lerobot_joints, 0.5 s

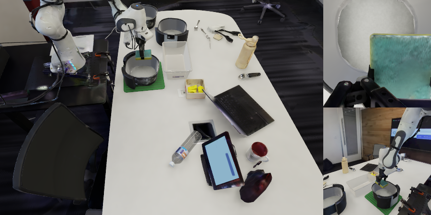R joints -3 20 5 -145 -8 165 15, 452 33 183, 0 0 -100, 10 99 0, 70. Camera 443 -1034 1120, 7 55 -83, 99 -13 0
{"j1.pos": -2.8, "j2.pos": 19.6, "j3.pos": 5.3, "j4.pos": -145.3, "j5.pos": -8.1, "j6.pos": 165.0, "j7.pos": 15.2, "grip.pos": 80}

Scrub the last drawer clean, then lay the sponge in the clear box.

{"j1.pos": 2.9, "j2.pos": 26.9, "j3.pos": 3.1, "j4.pos": -130.5, "j5.pos": -2.9, "j6.pos": 154.6, "j7.pos": 35.3, "grip.pos": 35}
